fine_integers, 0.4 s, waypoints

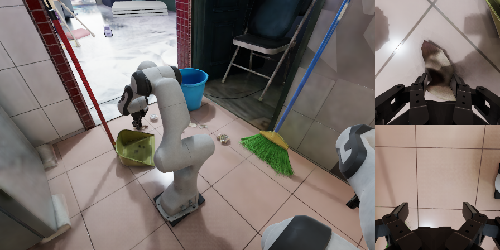R 337 -251 322, 3 -1 -100, -100 -2 -3, 85. L 63 880 25, -1 1 -100, -75 -66 0, 39. Camera -304 -142 917, 48 59 -65, 78 -63 0
33692,-25120,32203,-22341,21867,-517,8495,6300,88043,2476,-28569,12975,149,3930

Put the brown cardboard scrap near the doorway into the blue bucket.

33688,-25120,32199,-22341,21869,-516,8494,14403,87436,19663,-30216,6209,-1559,32
